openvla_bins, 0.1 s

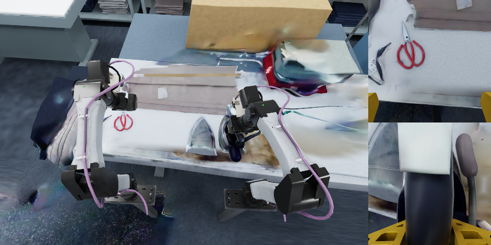R 216 23 854, -11 25 96, 99 -9 13, 28. L -249 -74 799, 2 4 100, 100 4 -3, 92. Camera 926, 0 -50 -87

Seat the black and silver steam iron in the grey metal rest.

116 128 127 128 129 129 0 128 128 128 128 128 128 255
